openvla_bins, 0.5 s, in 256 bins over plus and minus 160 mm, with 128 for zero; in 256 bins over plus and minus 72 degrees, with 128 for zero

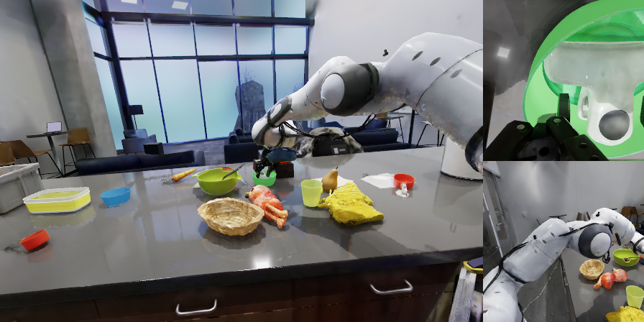R 107 74 1038, -18 84 51, -90 7 -43, 52. Camera 387, -7 -96 -26

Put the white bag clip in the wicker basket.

128 128 128 128 128 128 158
